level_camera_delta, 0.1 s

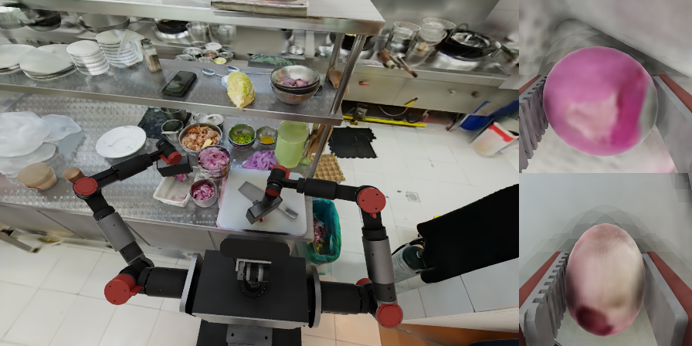R 28 874 435, -12 98 16, 81 0 59, 33. L -373 888 659, -5 98 20, 97 0 24, 48. Camera 920, 3 79 62, 100 -3 0

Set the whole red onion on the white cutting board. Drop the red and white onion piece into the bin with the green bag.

R500500500500500500495 L500500500500500500495
